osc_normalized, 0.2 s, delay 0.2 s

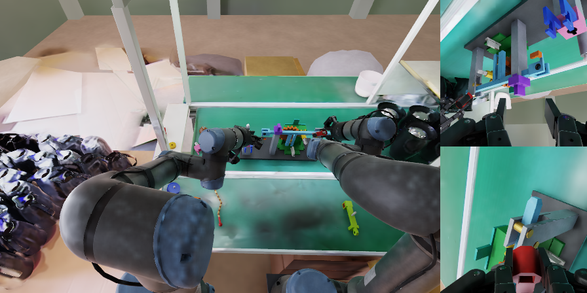R 613 -444 199, 66 15 -74, -70 -24 -67, 27. L 530 -129 258, 59 -57 -57, 70 72 1, 42. Camera -85 -1 914, 65 2 -76, 3 -100 -1

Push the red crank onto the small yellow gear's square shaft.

[-0.069, 0.028, -0.055, -0.089, -0.077, 0.094, 0.99, 0.000, 0.000, 0.000, 0.000, 0.000, 0.000, 0.03]
